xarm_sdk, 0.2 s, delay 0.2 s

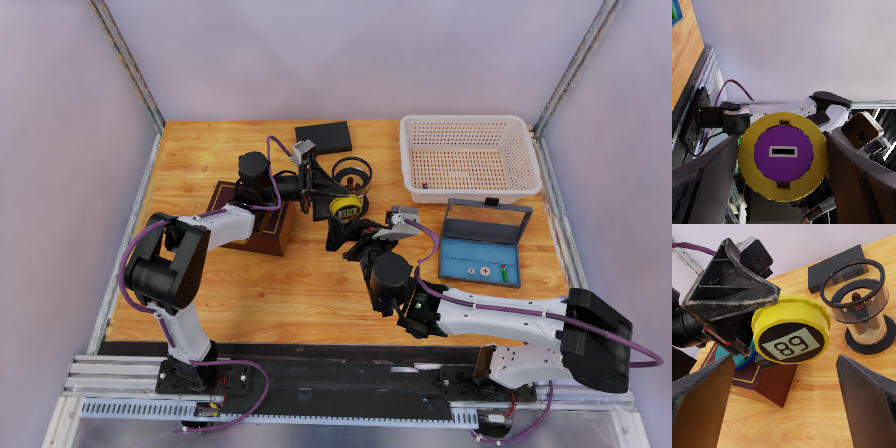R 258 -9 263, 97 24 0, 21 -84 -50, 76. L 315 7 250, 6 -100 2, 1 2 100, 65. Camera -167 0 976, 50 3 -86, 2 -100 -2
right.set_servo_cartesian([258.2, -8.6, 263.5, -90.1, -60.0, -75.7])
right.set_gripper_position(760)
left.set_servo_cartesian([315.4, 7.1, 249.7, 88.9, 0.7, 3.3])
left.set_gripper_position(653)

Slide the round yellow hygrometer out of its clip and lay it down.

right.set_servo_cartesian([250.4, -13.4, 256.4, -91.8, -61.3, -74.2])
right.set_gripper_position(765)
left.set_servo_cartesian([323.9, 9.5, 246.2, 89.2, 1.9, 3.1])
left.set_gripper_position(246)
